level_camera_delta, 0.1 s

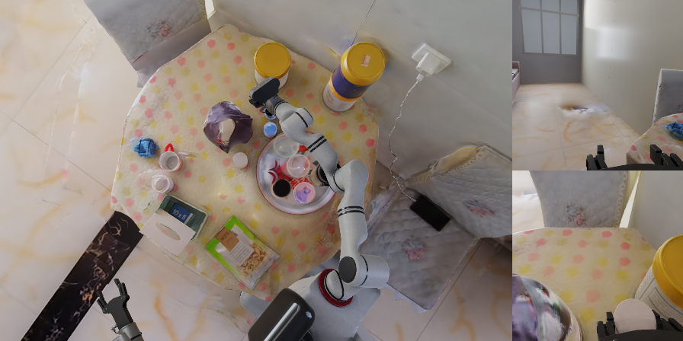R -2 1385 392, -36 80 48, 79 -1 61, 50. L -491 1321 -276, -54 28 79, 82 -5 58, 63. Camera 1534, -1 100 8, 100 1 0

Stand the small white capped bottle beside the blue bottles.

R499524500500500500458
